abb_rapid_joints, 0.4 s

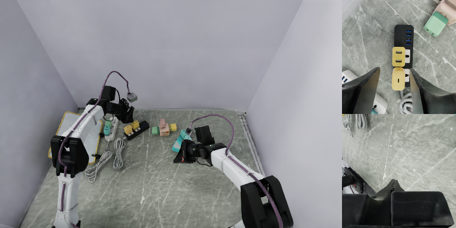R joints 18 92 59 -20 -36 24, 312 -90 131, 29 71 -65, 22 -71 -67, 0. L joints -8 136 128 -45 28 31, 567 169 134, 47 -53 -71, -74 -67 1, 49. Camera -61 -64 864, 67 0 -74, 1 -100 1
T_ROB_R: MoveAbsJ [17.9,92.0,58.7,-20.2,-35.8,23.7], vmax, fine, tool0;
T_ROB_R: g_MoveTo 0.0;
T_ROB_L: MoveAbsJ [-8.0,136.2,128.1,-44.6,27.6,31.1], vmax, fine, tool0;
T_ROB_L: g_MoveTo 49.5;

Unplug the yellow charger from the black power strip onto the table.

T_ROB_R: MoveAbsJ [18.2,91.3,60.0,-19.3,-37.3,24.1], vmax, fine, tool0;
T_ROB_L: MoveAbsJ [-10.0,140.0,130.0,-43.8,26.4,30.9], vmax, fine, tool0;
T_ROB_L: g_MoveTo 48.3;
